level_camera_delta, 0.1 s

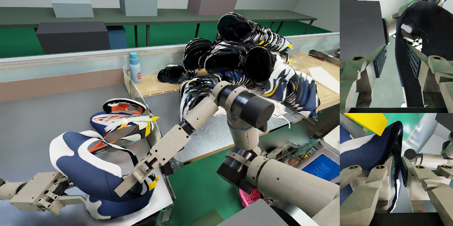R -67 375 148, -68 51 -52, -5 -74 -67, 9. L -157 396 145, 91 -40 -11, 19 16 97, 34. Base. Head -26 45. Camera 632, 6 68 73, 100 -9 0

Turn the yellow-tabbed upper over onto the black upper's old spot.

R500500500500500500491 L500500500500500500466 B500500500 E501500
